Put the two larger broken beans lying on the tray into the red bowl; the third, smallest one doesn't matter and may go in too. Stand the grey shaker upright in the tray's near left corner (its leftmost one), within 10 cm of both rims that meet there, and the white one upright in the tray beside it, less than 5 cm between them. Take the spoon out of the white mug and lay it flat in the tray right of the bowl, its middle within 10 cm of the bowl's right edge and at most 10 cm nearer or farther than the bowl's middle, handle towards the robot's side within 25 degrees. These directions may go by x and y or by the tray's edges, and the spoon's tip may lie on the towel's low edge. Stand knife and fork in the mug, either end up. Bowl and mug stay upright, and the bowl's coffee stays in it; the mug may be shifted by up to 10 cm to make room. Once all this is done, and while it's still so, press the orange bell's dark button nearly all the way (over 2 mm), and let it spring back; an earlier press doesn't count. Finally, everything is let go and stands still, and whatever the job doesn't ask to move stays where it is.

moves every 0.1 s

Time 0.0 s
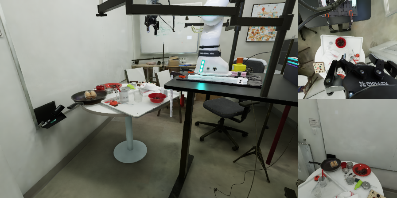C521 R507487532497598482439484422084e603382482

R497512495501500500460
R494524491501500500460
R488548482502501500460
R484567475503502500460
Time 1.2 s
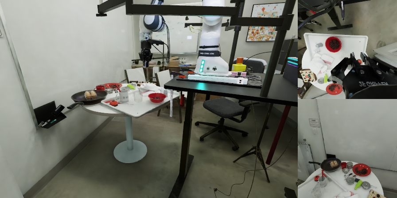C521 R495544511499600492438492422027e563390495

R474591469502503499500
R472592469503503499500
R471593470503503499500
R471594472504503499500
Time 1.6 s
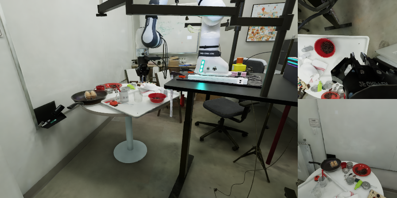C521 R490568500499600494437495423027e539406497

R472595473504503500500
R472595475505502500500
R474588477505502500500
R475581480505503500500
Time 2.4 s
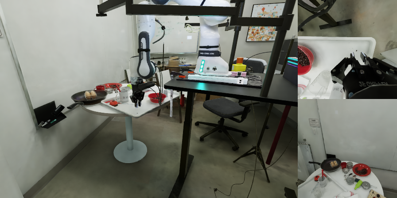C521 R481609487501600499436500423027e516442485

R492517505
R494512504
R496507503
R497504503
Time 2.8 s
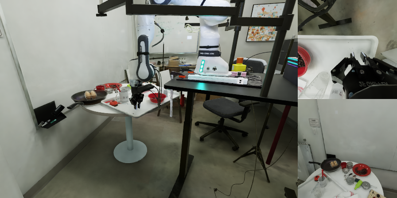C521 R479612487501600500436500423027e515446485

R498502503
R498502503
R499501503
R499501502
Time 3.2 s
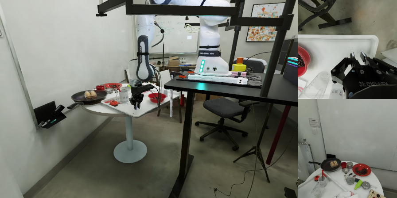C521 R479613488501600500436500423027e515446485

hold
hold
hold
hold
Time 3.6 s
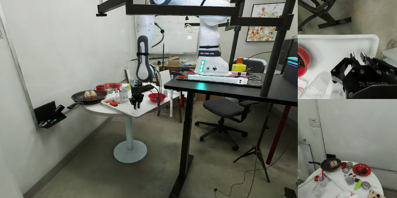C521 R479613488500600500435500424027e515447485

hold
R492500498
R483500496
R480500495
R481501495
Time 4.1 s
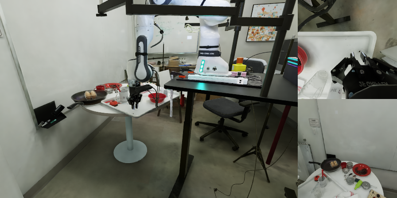C521 R474612487498600500435499424027e515447485

R487502496
R491502497
R497502498
R500502498
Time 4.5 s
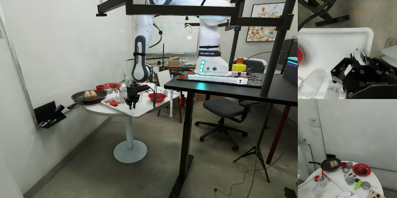C521 R471613487498600500435499424027e514448484

R502501498
R502501499
R502500499
R502500499
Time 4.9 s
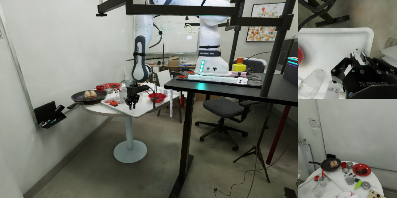C521 R471613487499600500435499424027e514449484

R502500499
R501499499
hold
hold
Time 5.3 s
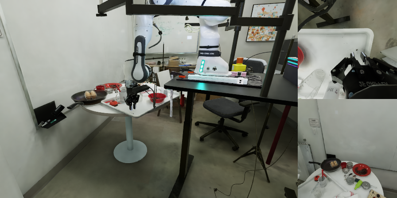C521 R471613486500600500435500424027e514449483

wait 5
R500501498
R500504496
R500505495
R500507493
R500510492
R499511493
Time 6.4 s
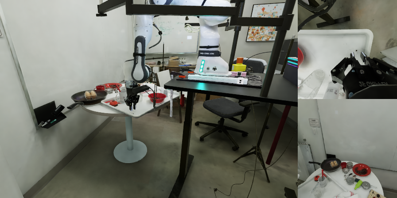C521 R471614485501600500435501424027e514449482

R499513495
R499514496
R499512498
R498513498
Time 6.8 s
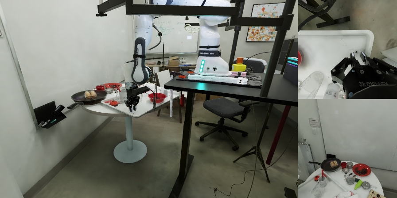C521 R472616485501600500435501424027e514451481

R498513498
R498512498
R498511498
R498510498
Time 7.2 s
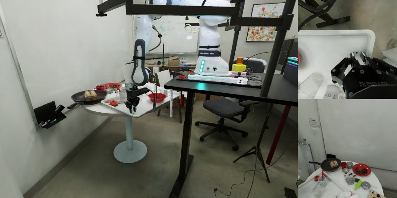C521 R472618485501600500435501424027e514453481

R498510498
R498509498
R498509498
R499509498
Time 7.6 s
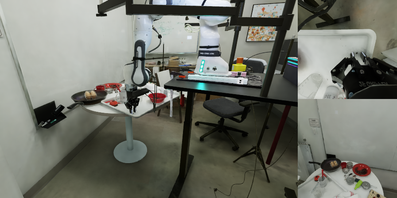C521 R471619485501600500435501424027e514454481

R499510498
R499510498
R499510498
R498510498
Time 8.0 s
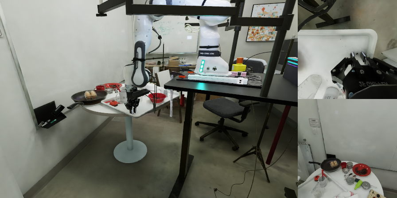C521 R472620485501600500435501424027e513455481

R498510498
R498511498
R499513498
R500500500500500500500
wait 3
R500500500500500500473
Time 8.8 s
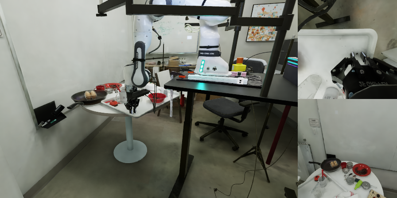C521 R471621485501600500435501424026e513456481

R500500500500500500473
R500500500500500500475
R502501500500500500485
R502501500500500500494
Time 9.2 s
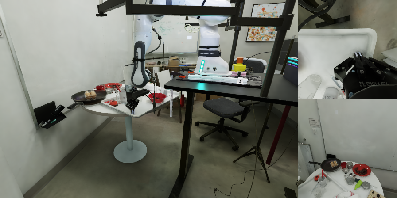C521 R471620484501600500435501424003e513455481

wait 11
R504490504
R507480509
R522471527
R532463545500501501497
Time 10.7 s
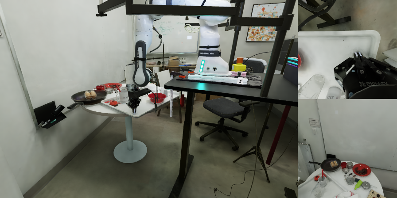C521 R475619488502600501434502425003e514453484

R542457561
R549453570498500501497
R552453571
R552454568497499501497
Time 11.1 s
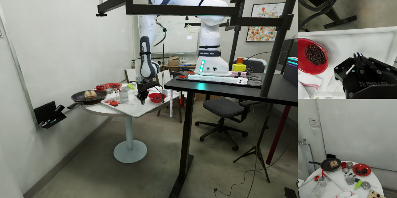C521 R491611510502600502431503428003e517444499

R552459567497498502497
R551465566498498502497
R547474561498498503497
R543480559498498503497
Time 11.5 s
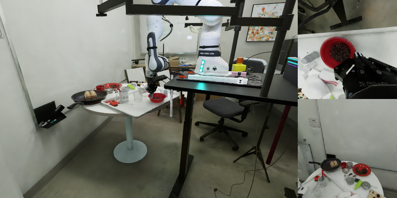C521 R509604530503600501429503429003e525437518

R533490548498497503497
R523497540499497503497
R509509524500496503497
R498520512500496503497
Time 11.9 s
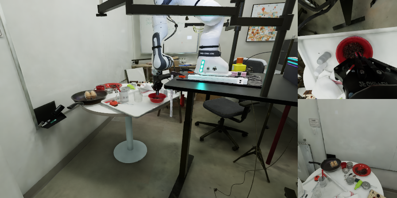C521 R519604542502600500428501430003e532437531

R492524505500496502497
R488526503501496502497
R486521505501496503497
R486516506501496503497
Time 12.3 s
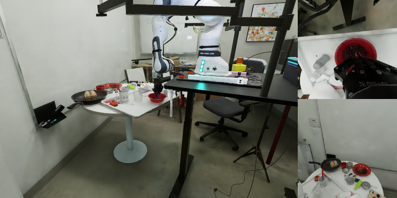C521 R520610541503600499429501430003e531443532

R486509506501496503497
R486505507501496503497
R486502506501496503497
R487501506501496503497
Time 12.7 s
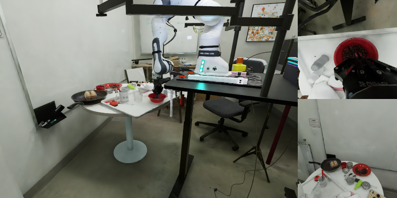C521 R520612541503600499429501430003e530445532

R487501506501496503497
R488501505501496503497
R490501505500497502497
R494501503
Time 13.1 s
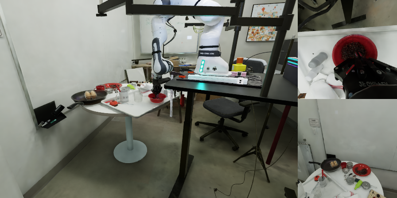C521 R517612542500600500430501428003e530445532

R497501502
hold
hold
R502500501
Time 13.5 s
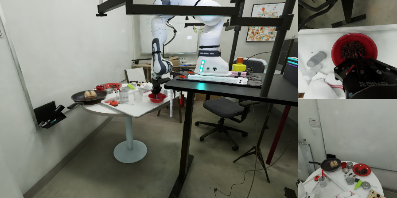C521 R516612542500600500431500428003e530445532

hold
hold
hold
R500499498
